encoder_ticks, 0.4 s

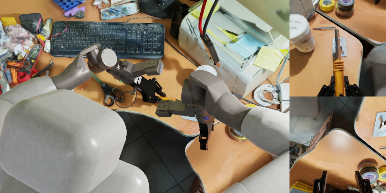R joints 104 36 -123 -106 24 58 60, 374 -199 114, 2 -24 -97, 100 7 0, 61. L joints -38 26 50 -74 -11 21 -54, 481 -3 52, 12 -75 -65, -99 -15 -1, 19. Camera -113 -193 1168, 45 19 -87, 39 -92 0
3229,2453,648,847,2319,2713,2734,61,1614,2348,2615,1203,1925,2290,1429,19

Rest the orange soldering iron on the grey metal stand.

3256,2452,617,833,2361,2705,2701,62,1618,2316,2630,1238,1934,2267,1440,7
